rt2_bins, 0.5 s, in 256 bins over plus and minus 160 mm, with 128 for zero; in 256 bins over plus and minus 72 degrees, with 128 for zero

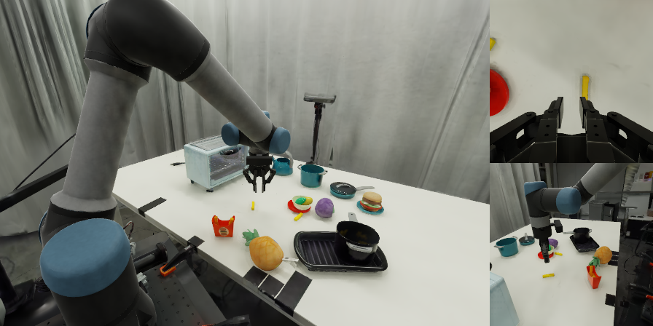R 558 203 92, 1 -1 -100, -75 66 -2, 21. Camera 30 -385 509, 57 74 -36, 79 -62 -1

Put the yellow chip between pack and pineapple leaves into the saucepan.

0 127 133 127 128 128 128 191
